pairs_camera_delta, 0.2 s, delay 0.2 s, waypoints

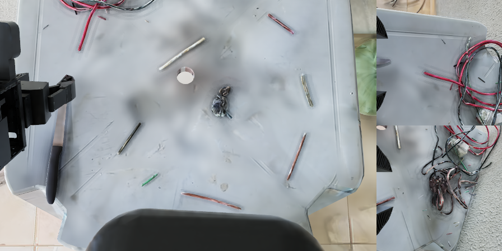R 209 -246 737, -47 -18 86, 83 -41 37, 44. L -242 -75 763, 4 -35 94, 100 5 -2, 65. Camera 851, 2 -20 -98

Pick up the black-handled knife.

R: position x=+7 y=+4 z=-12 rotation rx=-8.9 ry=+0.8 rz=-5.1 grip=-2 | L: position x=-2 y=+47 z=-3 rotation rx=-8.7 ry=-1.2 rz=-0.4 grip=-1
